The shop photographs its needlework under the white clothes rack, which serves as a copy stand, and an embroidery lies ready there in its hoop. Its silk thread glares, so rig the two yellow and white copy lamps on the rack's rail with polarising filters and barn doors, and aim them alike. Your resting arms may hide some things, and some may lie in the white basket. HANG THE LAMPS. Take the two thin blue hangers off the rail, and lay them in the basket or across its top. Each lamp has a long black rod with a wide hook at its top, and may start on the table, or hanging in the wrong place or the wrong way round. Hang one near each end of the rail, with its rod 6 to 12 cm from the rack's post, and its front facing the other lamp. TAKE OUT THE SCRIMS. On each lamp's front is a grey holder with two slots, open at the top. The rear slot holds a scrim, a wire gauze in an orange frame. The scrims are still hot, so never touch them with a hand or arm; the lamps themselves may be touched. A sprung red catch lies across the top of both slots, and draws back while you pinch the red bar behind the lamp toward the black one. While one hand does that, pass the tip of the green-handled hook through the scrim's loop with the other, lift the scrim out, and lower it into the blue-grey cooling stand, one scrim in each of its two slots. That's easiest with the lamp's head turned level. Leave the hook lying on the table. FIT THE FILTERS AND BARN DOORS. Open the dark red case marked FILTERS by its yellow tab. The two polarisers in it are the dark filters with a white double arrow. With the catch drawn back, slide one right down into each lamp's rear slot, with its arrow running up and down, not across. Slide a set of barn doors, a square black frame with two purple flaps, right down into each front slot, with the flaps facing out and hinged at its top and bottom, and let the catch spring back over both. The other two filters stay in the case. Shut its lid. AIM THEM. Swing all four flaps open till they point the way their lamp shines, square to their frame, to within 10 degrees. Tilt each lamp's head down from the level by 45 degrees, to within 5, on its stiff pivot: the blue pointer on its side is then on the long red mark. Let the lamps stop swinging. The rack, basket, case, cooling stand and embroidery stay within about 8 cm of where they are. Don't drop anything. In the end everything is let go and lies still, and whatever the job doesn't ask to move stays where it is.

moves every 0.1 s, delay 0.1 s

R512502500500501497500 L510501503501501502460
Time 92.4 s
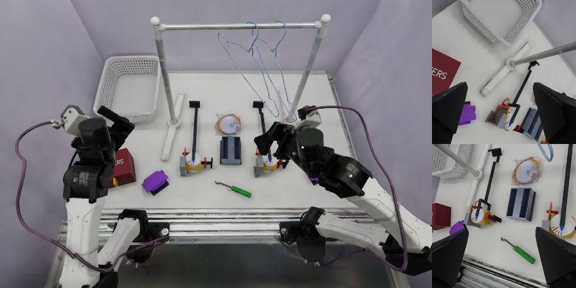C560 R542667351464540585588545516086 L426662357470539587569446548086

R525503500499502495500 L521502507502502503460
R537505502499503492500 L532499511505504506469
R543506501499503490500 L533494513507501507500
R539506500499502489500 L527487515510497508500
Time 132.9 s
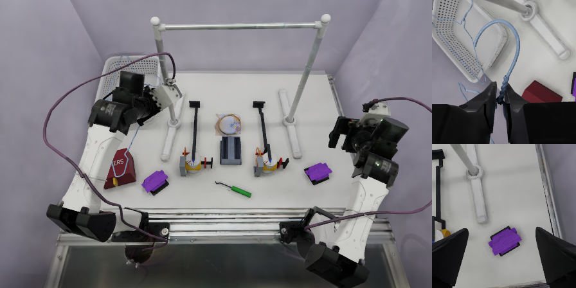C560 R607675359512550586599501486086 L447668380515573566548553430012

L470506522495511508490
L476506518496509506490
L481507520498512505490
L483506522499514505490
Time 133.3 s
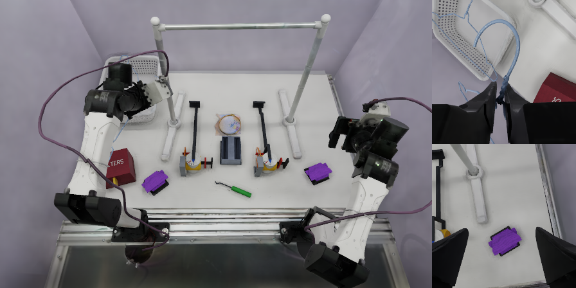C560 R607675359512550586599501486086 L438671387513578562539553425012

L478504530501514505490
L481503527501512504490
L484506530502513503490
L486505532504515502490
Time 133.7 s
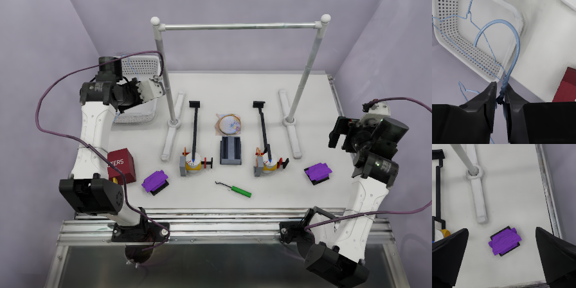C560 R607675359512550586599501486086 L430674394514580558529553420012

L484505539505516502490
L488502532505513501490
L491504534506514501490
L494505536507515500490
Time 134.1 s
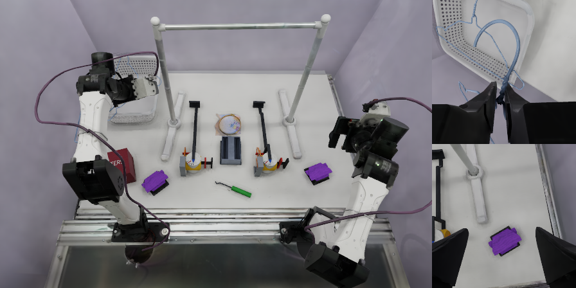C560 R607675359512550586599501486086 L425679403518581556519553418012

L492505542509517500490
L494503535508513499490
L498505536509514499490
L502504538510516498490
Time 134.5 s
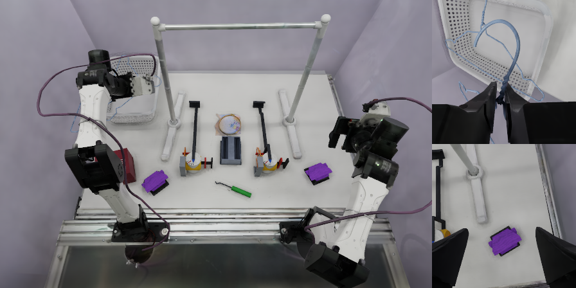C560 R607675359512550586599501486086 L422684413524579556508556418012

L503503545512518498490
L502502536510514498490
L508504534510514497490
L516502534511516496490
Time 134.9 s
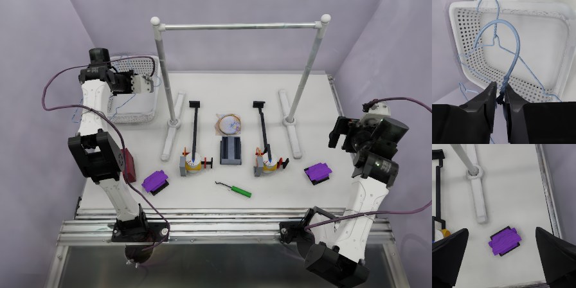C560 R607675359512550586599501486086 L422688424531576557498561421012

L522501541513518496490
L519500533511515496490
L518508531510513496490
L515512530509512496490
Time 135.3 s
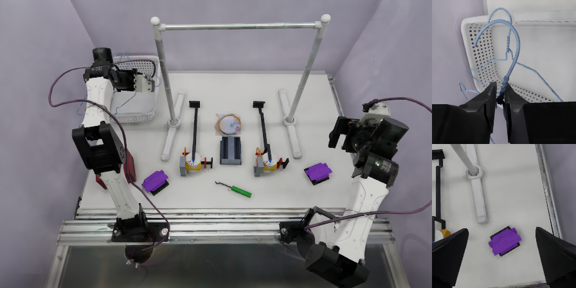C560 R607675359512550586599501486086 L424692433539571558490566426012

L515513533510512496490
L514522529507510496490
L512524522505508496490
L511519515504506496490
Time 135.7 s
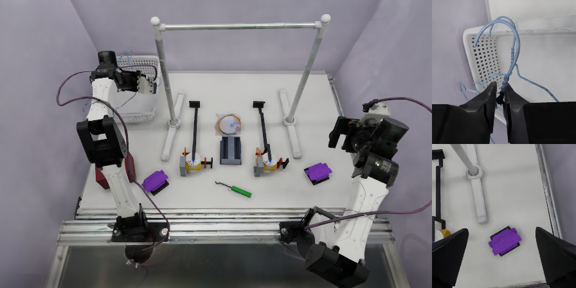C560 R607675359512550586599501486086 L426700442544568559486570430012

L510516511504505496490
L510518507502504496490
L510516504500504496490
L509516503499503496490
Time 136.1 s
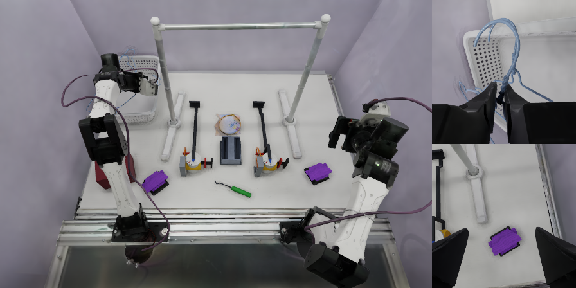C560 R607675359512550586599501486086 L426704445545566560485572432012

L508514503500503497490
L507512504500502497490
L506513504500502497490
L506515503499502497490
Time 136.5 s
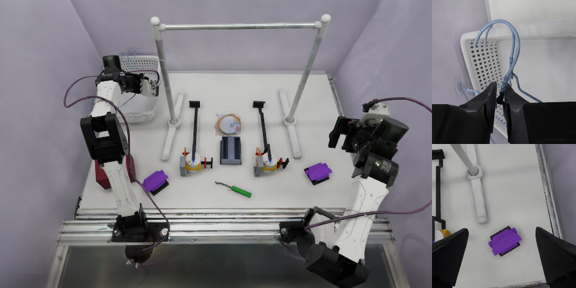C560 R607675359512550586599501486086 L426706446545566561485572433012

L505516503499501498490
L505513502499501498490
L505510500499501498490
L505509499498501497490
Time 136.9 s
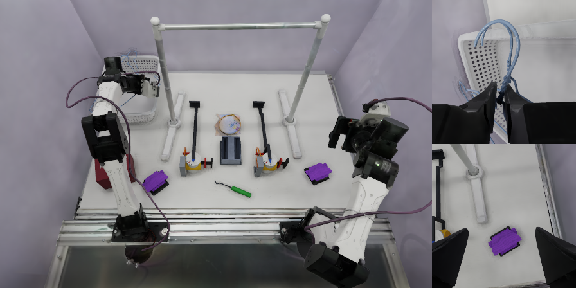C560 R607675359512550586599501486086 L426708447545566561484573433012

L504509498498501497490
L504509498498501497490
L505508498498501497490
L504507498498501498490
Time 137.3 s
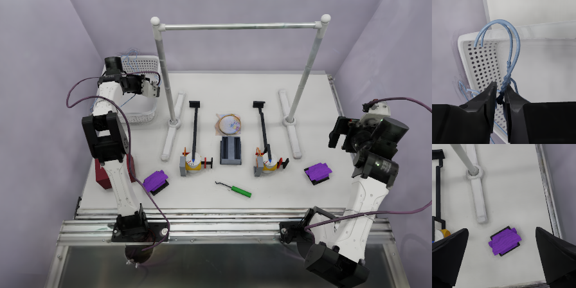C560 R607675359512550586599501486086 L426708447545566561484572433012

L504506498
L504504499
L504502498
L503500499
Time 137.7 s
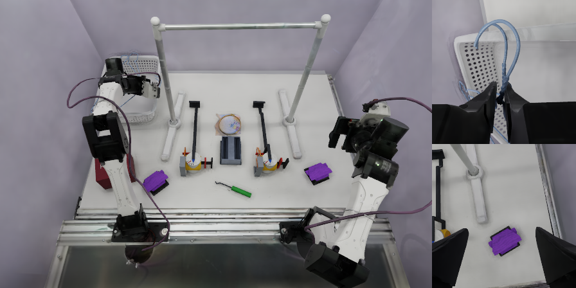C560 R607675359512550586599501486086 L427710447546566559485572432012

L502500499
hold
hold
hold
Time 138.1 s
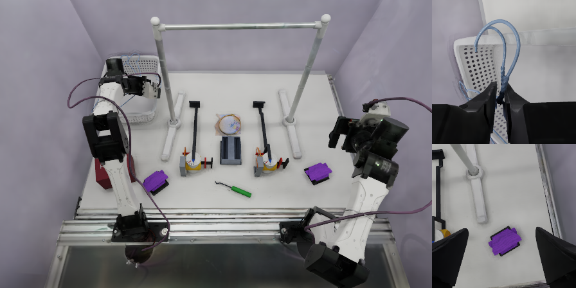C560 R607675359512550586599501486086 L428710447547566559485572432012

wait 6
L499499500500500500515
L499499500501500500515
L500498500501500500514
hold
hold
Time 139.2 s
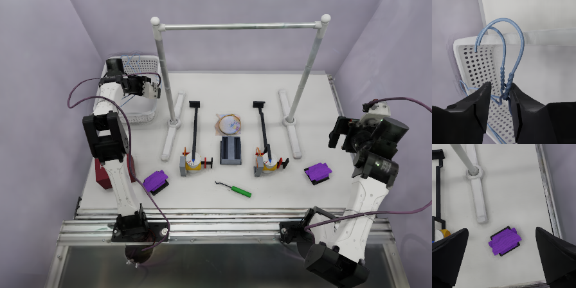C560 R607675359512550586599501486086 L428711447547566559485572432026

L500498500
L500498500
L490487492
L480476483501499501500
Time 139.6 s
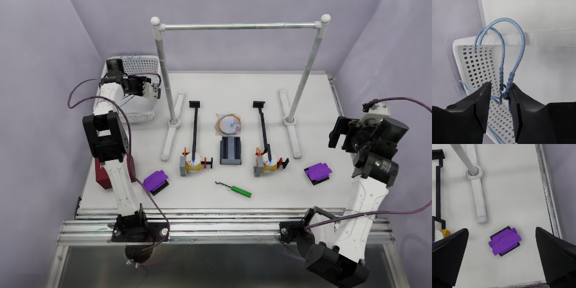C560 R607675359512550586599501486086 L428711447547566559485572432026

L477467469498495501516
L475458456495490501516
L485452450493488500512
L497454450492487500500
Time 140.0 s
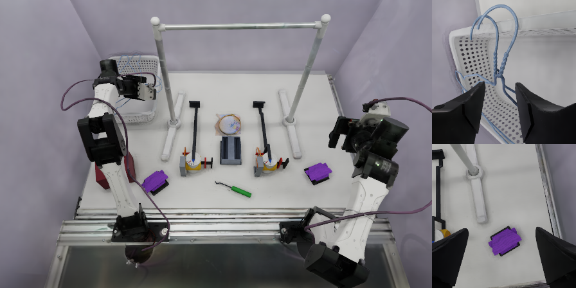C560 R607675359512550586599501486086 L423704439545567559489570429041

L504464451489486500500
L505478449486484499500
L505485448484482499500
L505488449484482499500
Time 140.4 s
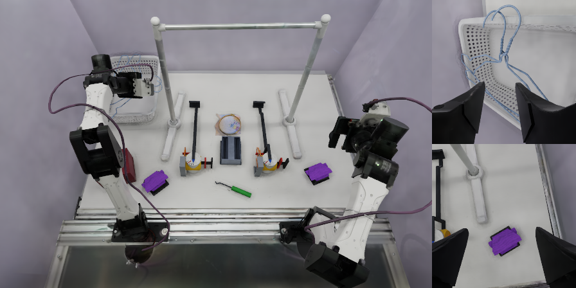C560 R607675359512550586599501486086 L425693427539570559499565424041

L506486449484480500500
L507486448484479500500
L507490452485480500500
L511494451485479500500
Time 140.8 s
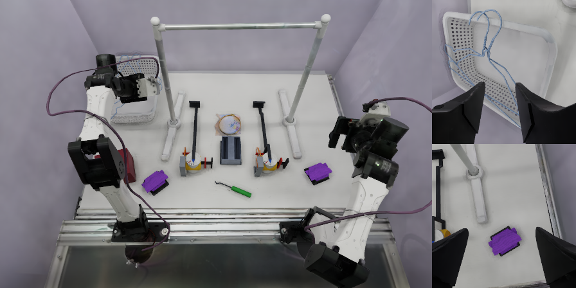C560 R607675359512550586599501486086 L430687415533576556512556418041

L512497452484478501500
L509500458485480501500
L514498460486478501500
L516497462487476501500
